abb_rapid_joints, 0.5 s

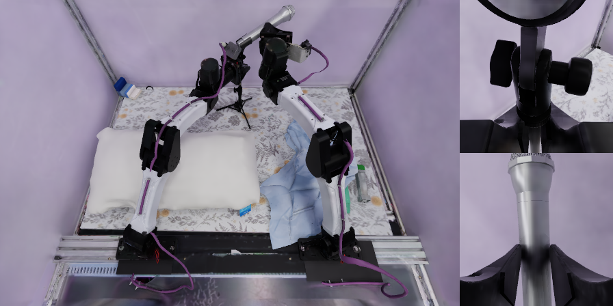R joints 24 130 121 17 39 76, 638 -111 379, 95 -27 13, 9 -17 -98, 33. L joints -24 140 120 23 21 -2, 623 -37 243, 71 -71 6, -71 -71 1, 7. Camera -120 9 855, 51 2 -86, 1 -100 -2
T_ROB_R: MoveAbsJ [23.9,129.5,121.0,17.3,39.2,76.1], vmax, fine, tool0;
T_ROB_R: g_MoveTo 32.5;
T_ROB_L: MoveAbsJ [-24.0,140.3,120.2,23.5,20.9,-2.1], vmax, fine, tool0;
T_ROB_L: g_MoveTo 6.9;

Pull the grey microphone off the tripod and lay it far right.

T_ROB_R: MoveAbsJ [21.4,130.0,123.1,16.4,40.0,75.0], vmax, fine, tool0;
T_ROB_R: g_MoveTo 0.0;
T_ROB_L: MoveAbsJ [-24.0,140.3,120.5,22.8,21.8,-1.8], vmax, fine, tool0;
T_ROB_L: g_MoveTo 0.0;
